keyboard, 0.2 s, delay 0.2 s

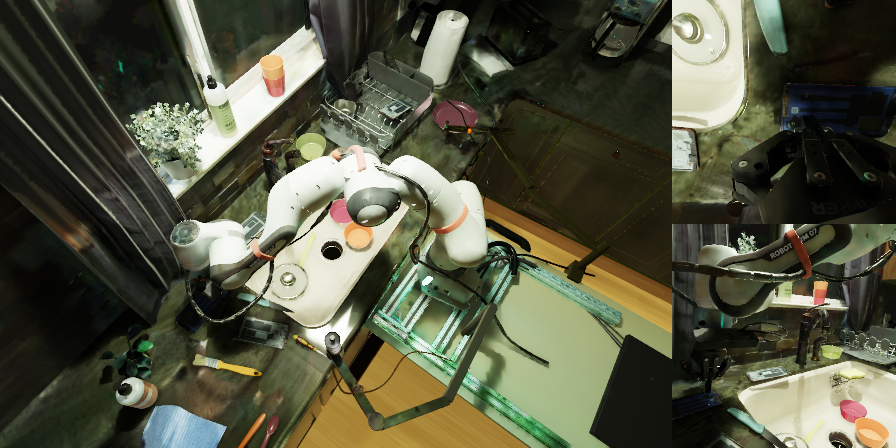R -398 1143 459, -10 100 -1, -51 -6 -86, 3. Camera 1182, 0 85 52, 100 0 0

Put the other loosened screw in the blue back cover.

> f5 x3
